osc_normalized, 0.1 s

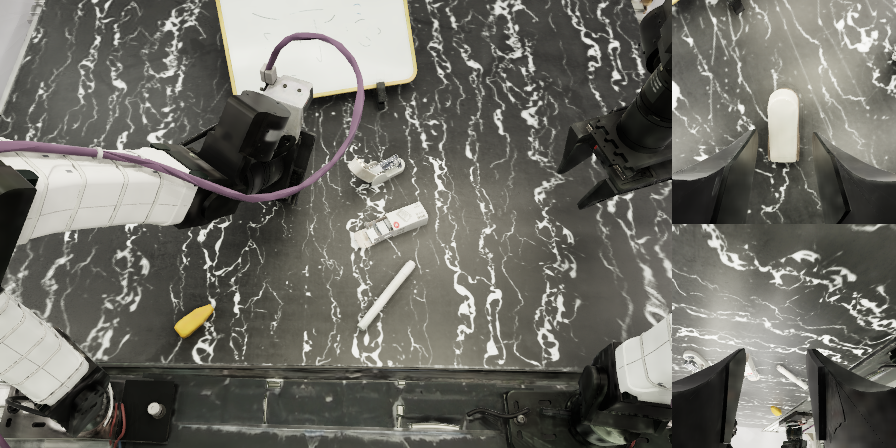R 278 -307 112, 0 2 -100, -94 -35 0, 49. L 327 88 47, 70 -28 -65, -37 -93 -1, 43. Camera -108 7 707, 47 0 -88, 2 -100 1

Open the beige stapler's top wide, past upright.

[0.000, 0.000, 0.000, 0.000, 0.000, 0.000, -0.12, 0.014, -0.007, -0.012, -0.004, -0.005, 0.000, 0.02]
